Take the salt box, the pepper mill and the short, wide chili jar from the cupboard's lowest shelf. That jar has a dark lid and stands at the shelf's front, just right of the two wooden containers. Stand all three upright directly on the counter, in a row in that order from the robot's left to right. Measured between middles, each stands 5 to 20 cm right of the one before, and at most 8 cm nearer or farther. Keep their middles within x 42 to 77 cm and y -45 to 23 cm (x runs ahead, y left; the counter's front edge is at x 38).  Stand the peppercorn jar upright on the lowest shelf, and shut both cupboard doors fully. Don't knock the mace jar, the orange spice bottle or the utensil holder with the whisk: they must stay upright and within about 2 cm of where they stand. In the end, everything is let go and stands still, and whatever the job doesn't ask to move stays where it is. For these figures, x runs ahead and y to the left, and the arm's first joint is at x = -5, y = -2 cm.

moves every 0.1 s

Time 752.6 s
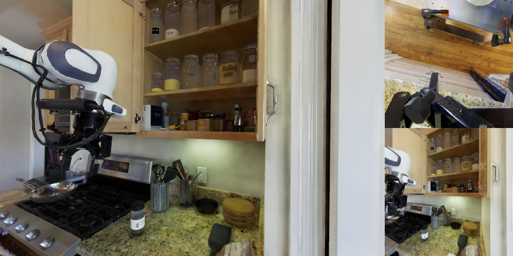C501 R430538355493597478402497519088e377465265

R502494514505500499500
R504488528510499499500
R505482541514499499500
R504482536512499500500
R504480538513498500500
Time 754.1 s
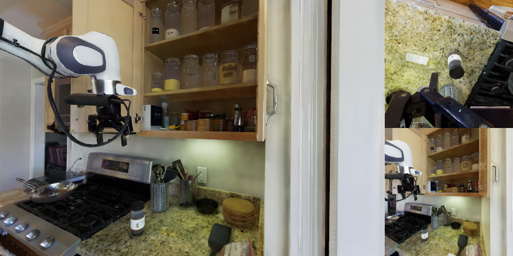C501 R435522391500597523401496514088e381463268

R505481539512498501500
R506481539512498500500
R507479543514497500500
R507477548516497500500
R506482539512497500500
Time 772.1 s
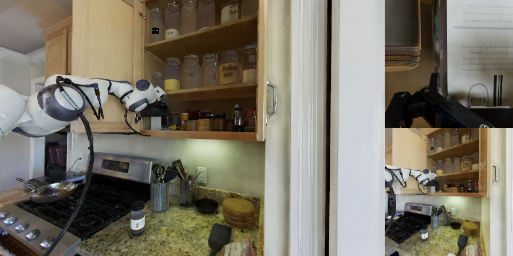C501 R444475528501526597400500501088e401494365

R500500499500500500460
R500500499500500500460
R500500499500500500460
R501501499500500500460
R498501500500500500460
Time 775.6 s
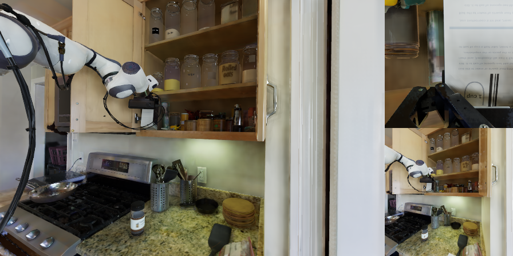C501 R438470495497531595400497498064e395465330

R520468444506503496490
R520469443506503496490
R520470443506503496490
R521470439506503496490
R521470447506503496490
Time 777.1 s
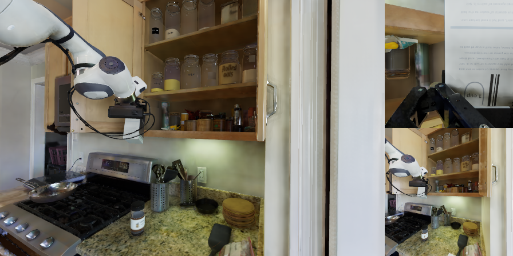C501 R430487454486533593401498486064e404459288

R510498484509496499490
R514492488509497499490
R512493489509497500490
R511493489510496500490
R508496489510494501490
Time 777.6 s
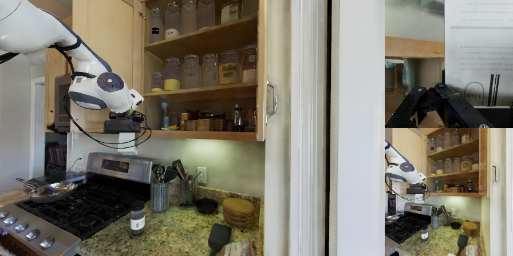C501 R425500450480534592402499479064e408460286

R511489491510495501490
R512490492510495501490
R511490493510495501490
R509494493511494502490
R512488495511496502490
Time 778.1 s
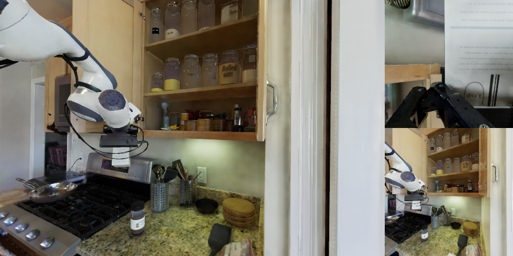C501 R418517446469535588406498467064e411460285

R512489496511496502490
R512490497511496502490
R510494497511495502490
R514488500511497502490
R515491502511497502490
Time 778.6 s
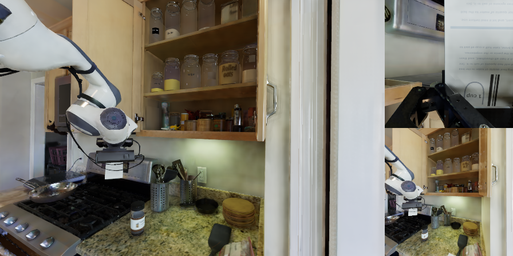C501 R412529441460535585409497458064e413461285

R515494505511497502490
R514499506511497502490
R517495509510499501490
R518497512510499501490
R518498514510499501490
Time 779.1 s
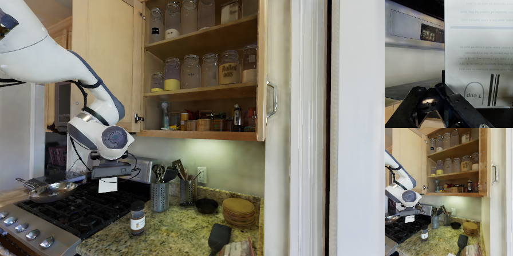C501 R406542437452534581414496450064e413460289

R517502516510499501490
R520497517510501501490
R521500519510501500490
R521502522510501500490
R521506523511501501490
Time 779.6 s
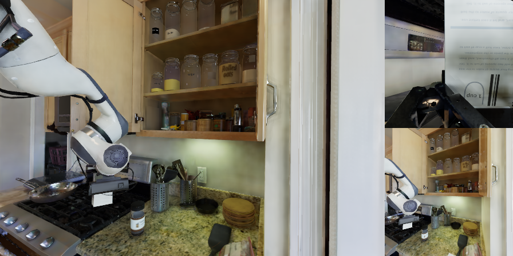C501 R400557435444533576418495443064e409459301

R523501524510502500490
R524504526510503499490
R524506528510503499490
R523508530511503500490
R525503530511503499490
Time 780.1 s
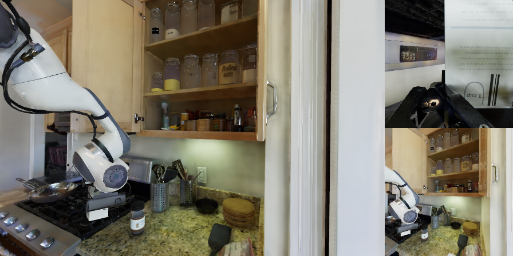C501 R397570434441532574420493440064e400460315

R526504532511503498490
R527502533511503498490
R528498535511503498490
R528494536511503498490
R529490536511503498490
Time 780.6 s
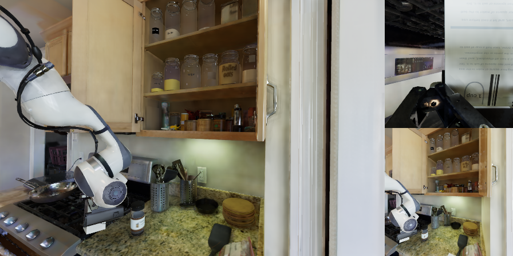C501 R393584434439533572422492438064e390465332

R530484535512504498490
R531480534512504498490
R531476533512504499490
R531474533512504499490
R531473533512504499490
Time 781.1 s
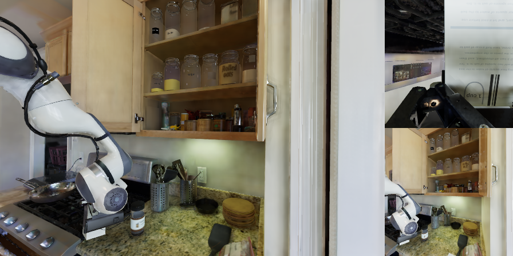C501 R392590435438534571423492437064e386469339

R531473533513505499490
R531472532513505499490e499507511
R531470532512505499490e500505508
R531468531512504499490
R531466531512504498490
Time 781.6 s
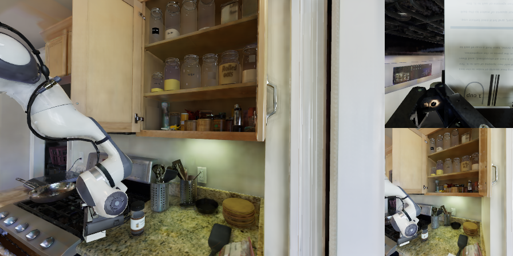C501 R392593436438533571423492436065e384472342

R530464531512504499490
R530463531512505499490
R530463530512505499490
R527467526510504499490
R519478517507503499490
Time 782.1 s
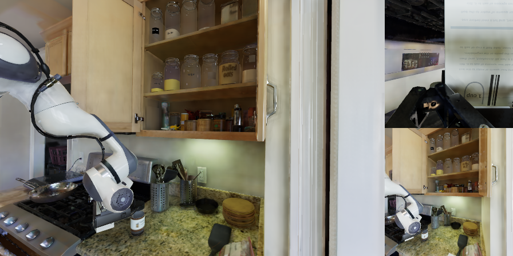C501 R399585443441528576421498439065e385472343

R508489507504501499490
R500498500
R497502497
R497502497
R497502497
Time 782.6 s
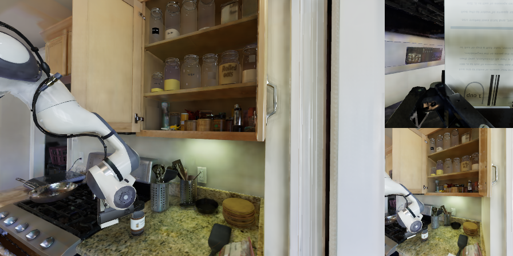C501 R400583444441526577421501439065e385472343

R498502497
R499501497
R500500498
hold
hold
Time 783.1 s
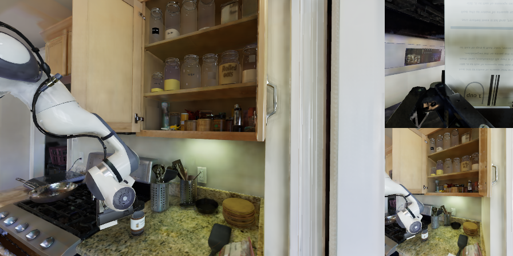C501 R400584444441526576421500439065e385472343

R500498500
R500498500
R500498500
R504507494
R508516489
R512525484
R515533482
R513536485
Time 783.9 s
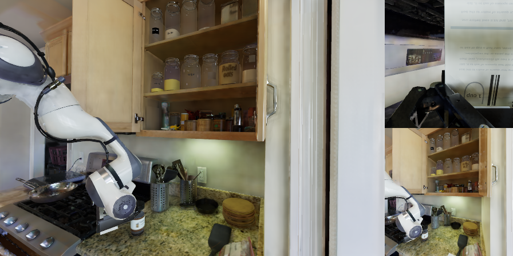C501 R403588439441525577421501439065e386474346

R510536490
R505533495
R502531499e484528529
R502529501e483529528
R502529502
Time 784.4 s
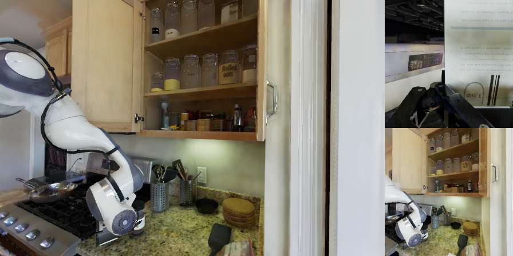C501 R404596436442523578420500440065e386480353

R507527496497499499490
R511528490496499498490
R515528484495499497490e489525521
R518528481494499497490e488525521
R519528479494499496490
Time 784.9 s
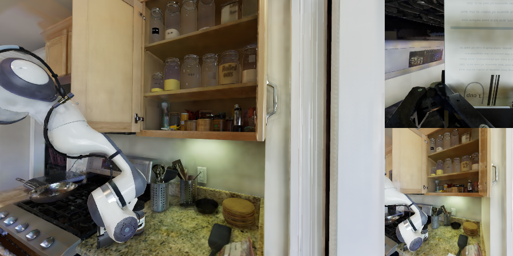C501 R407596435441520579420501440065e385483356

R516527481493499496490
R513526481493499496490
R511525481493499496490e482521515
R511524481493498496490e481522515
R511523480493498496490
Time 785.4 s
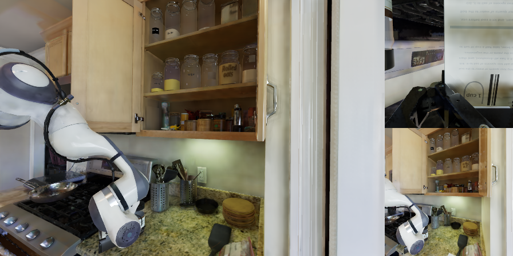C501 R410597432442519579420501440064e384486358

R510523482493498496490
R509522483493499496490
R507521485493499497490e481520512
R505521487493498496490e481519511
R504521489493498497490
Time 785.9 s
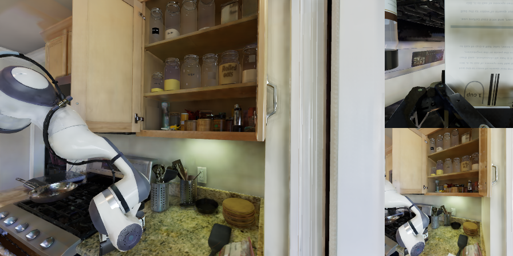C501 R412598430442520579420501440065e382488360

R503521491493499497490
R503520491493499497490
R503520492493499497490
R502519493494499497490
R500517494495499498490
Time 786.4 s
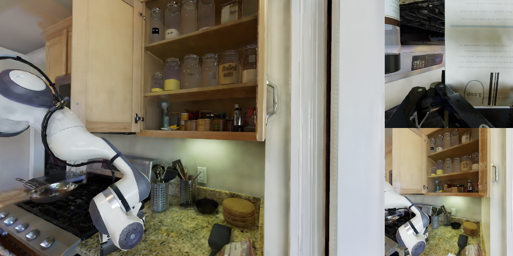C501 R413599428441523578420501440065e380490361

R499516496496499499490
R497513498496499499490
R496511500497499499490
R495508501
R495507502
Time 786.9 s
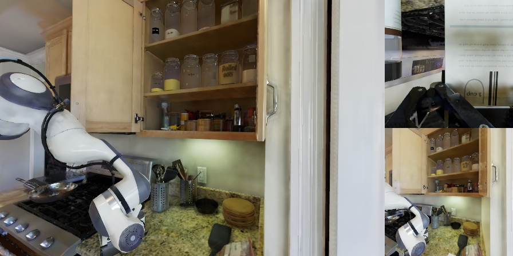C501 R414602426442525577420501440064e379492362

R495505503
R496504503
R496503504
R497502504
R497502504
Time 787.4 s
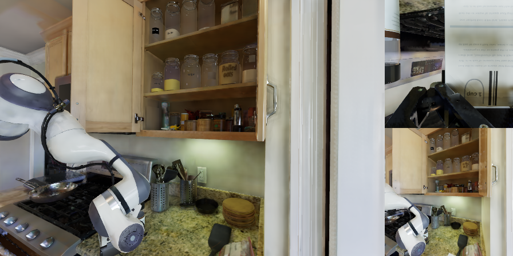C501 R413602426441526577421501439064e378492362

R498502503499500500524
R499501501499500500524
R500501500499500500524
R502500499500500500518e493507503
R512497489500501500510e497508505
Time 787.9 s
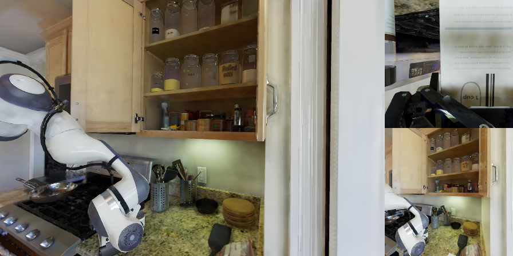C501 R412603426441527576421499438088e377493363

R521493479
R530490470
R534487463500501500500
R529488468e511508507
R535489476497500497500e506507506
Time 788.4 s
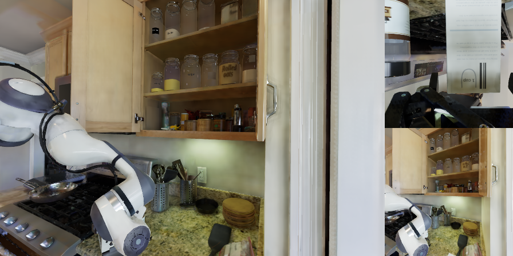C501 R421601417442529576420499440088e377496365

R539492483493499493500
R536494488492499493500
R536497504490499492500
R537503517489499492500
R538508524488500491500
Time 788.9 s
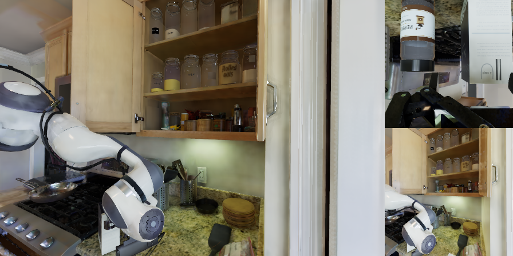C501 R434599417446541574419500441088e377499366

R535509527489500492500
R532509525490500493500
R528508521492500494500
R525507518493500495500
R523506514494501496500
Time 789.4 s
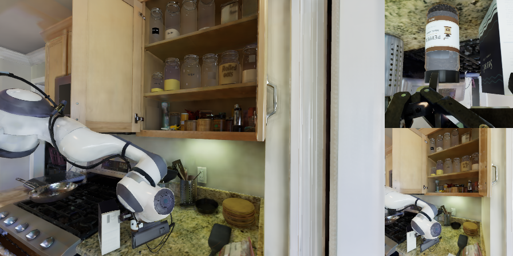C501 R441602425449551569419500441088e375504368

R522504511496501497500
R521503508497501497500
R520502507497501498500
R520501507498502498500
R520500507498502498500
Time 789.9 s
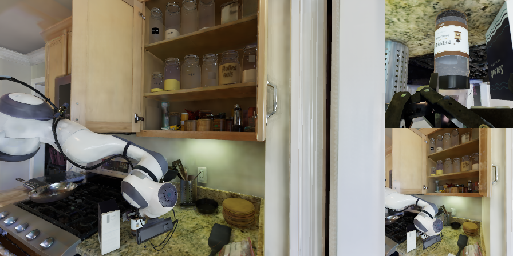C501 R444604429451556567419500441088e375506370

R520500507498502498500
R518499506
R516499504
R515499502
R514498500
